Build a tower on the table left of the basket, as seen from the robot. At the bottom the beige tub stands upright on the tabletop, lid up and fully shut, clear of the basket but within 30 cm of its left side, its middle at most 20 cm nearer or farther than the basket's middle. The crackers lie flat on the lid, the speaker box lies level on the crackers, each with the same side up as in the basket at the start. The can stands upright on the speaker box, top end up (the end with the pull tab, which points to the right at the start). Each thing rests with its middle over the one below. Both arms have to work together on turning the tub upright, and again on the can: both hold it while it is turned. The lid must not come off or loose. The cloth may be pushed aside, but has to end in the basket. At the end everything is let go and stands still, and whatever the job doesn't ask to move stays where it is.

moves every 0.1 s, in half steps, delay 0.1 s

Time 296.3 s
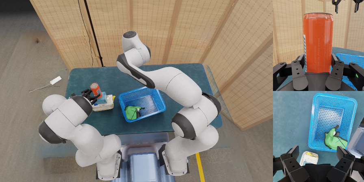C559 R502707405502600500545499411080e571642307 L435742392575501566566499425054e438644304

R494498498 L498532500504510502490
R496498500 L500522500504510502531
L500516500506508502531
L500514500506508504530
L498522500504508504521
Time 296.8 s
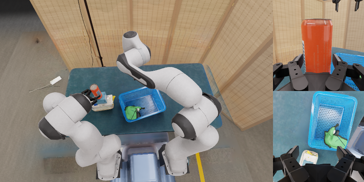C559 R501707404501600500545500411080e571642307 L434744393576500565565499424068e436646308

L500526498500506504513
L500526498
L500518498
L502508498
hold
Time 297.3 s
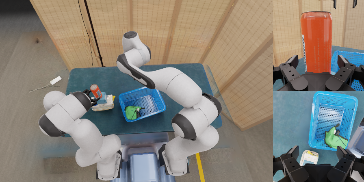C559 R501707405501600500545500411080e571642307 L434747392578501563563501422085e435647311

L502496500
L500494500
L500494500
L500496500
L500496498
L498496496
L479496481
L460496465
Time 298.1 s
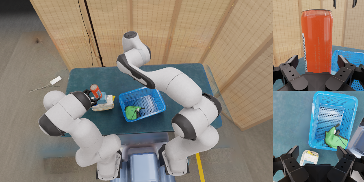C559 R501707405501600500545500411080e571642307 L434748393578501563563501422085e435648312

L432494445
L409496430
L412498436
L426504447
L456508471
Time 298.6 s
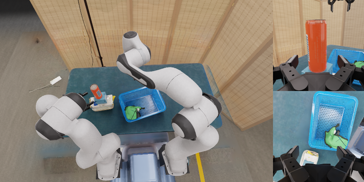C559 R501707405501600500545500411080e571642307 L422746382577501563563501423085e431648309

L481510491
L494512500
L498510502
L500510502
L500508502
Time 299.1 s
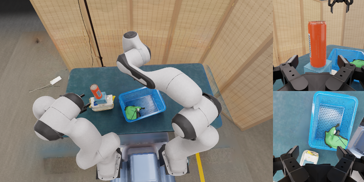C559 R501707405501600500545500411080e571642307 L418746379577501563563501423085e429649309

L500508502
L500506502
L500504502
hold
hold
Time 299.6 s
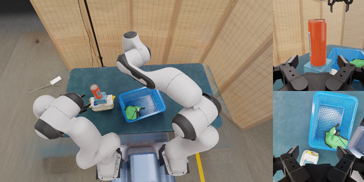C559 R501707405501600500545500411080e571642307 L418747379578501563563501422085e428649310

hold
hold
hold
hold
hold
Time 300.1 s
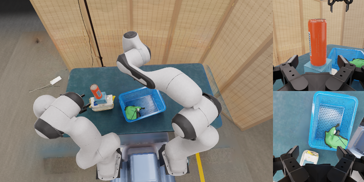C559 R501707405501600500545500411080e571642307 L418747379578501563563501422085e428649310

hold
hold
hold
hold
hold
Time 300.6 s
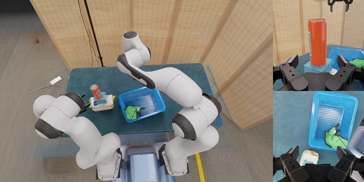C559 R501707405501600500545500411080e571642307 L418747379578501563563501422085e428649310

hold
hold
hold
hold
hold
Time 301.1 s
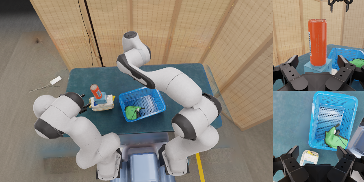C559 R501707405501600500545500411080e571642307 L418747379578501563563501422085e428649310

done
